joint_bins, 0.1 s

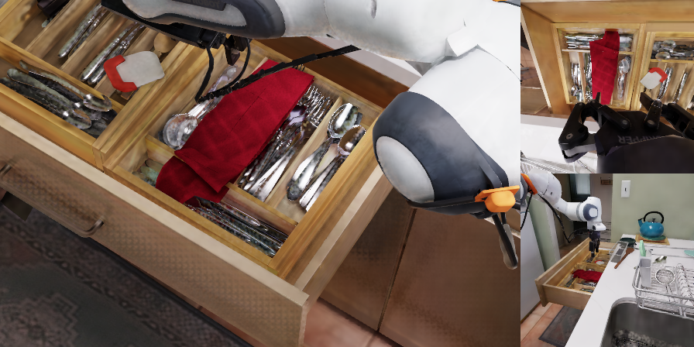R joints 12 36 -3 -80 -2 112 71, 691 110 -7, -8 -7 -99, 87 48 -10, 89. Camera -60 448 1027, 45 -25 -86, -49 -87 0

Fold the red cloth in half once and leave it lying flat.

128 128 128 128 128 128 128 253
